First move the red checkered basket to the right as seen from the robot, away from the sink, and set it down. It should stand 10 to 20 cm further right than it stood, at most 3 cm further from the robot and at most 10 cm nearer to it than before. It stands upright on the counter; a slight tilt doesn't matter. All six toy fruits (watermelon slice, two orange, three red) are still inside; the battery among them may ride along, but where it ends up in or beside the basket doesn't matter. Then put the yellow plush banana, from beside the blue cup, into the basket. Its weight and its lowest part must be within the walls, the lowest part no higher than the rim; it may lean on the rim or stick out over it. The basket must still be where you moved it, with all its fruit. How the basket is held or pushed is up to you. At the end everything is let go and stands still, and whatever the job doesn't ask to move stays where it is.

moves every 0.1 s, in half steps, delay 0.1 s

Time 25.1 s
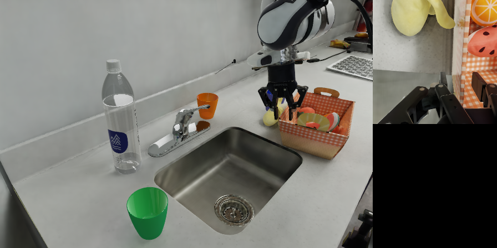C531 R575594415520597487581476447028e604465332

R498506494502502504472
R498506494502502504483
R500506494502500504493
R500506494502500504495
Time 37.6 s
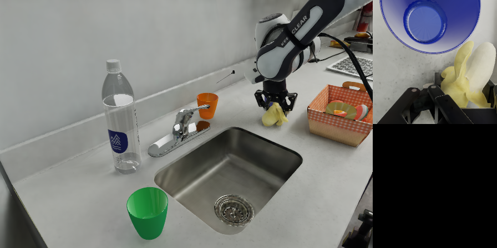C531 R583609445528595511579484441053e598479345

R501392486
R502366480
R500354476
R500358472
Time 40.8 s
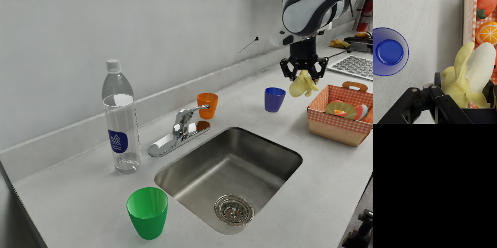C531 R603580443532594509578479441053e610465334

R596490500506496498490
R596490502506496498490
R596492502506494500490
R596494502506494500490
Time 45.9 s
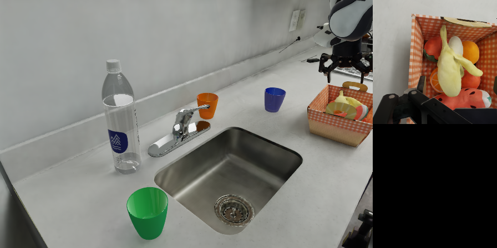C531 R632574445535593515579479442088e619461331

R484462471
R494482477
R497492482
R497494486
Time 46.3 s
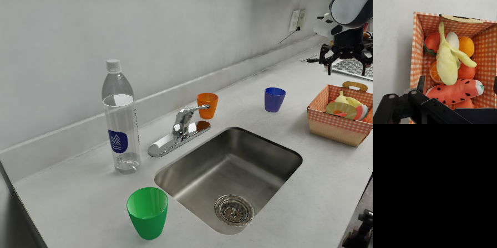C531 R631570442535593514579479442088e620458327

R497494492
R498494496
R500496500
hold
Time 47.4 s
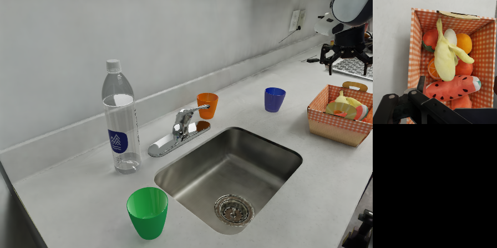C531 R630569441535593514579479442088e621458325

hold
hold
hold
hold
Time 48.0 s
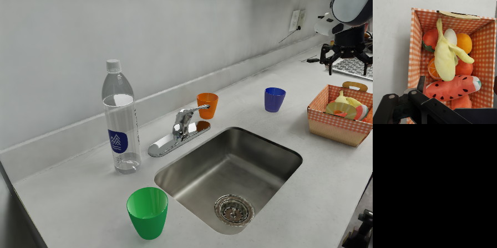C531 R630569441535593514579479442088e621458325

done
